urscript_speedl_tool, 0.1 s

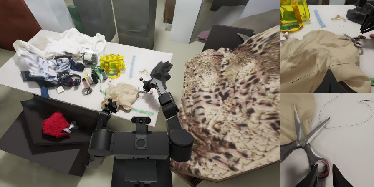R 28 1171 803, -37 90 25, 57 0 83, 21. L -225 1089 614, 34 33 88, 93 -2 -36, 0. Camera 1215, -1 84 54, 100 2 0

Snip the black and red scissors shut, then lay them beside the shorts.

speedl(in_tool([-0.034, 0.007, 0.052, 0.00, 0.00, 0.00]), a=5) # right
rq_move(199) # right
speedl(in_tool([0.000, 0.000, 0.000, 0.00, 0.00, 0.00]), a=5) # left
rq_move(255) # left
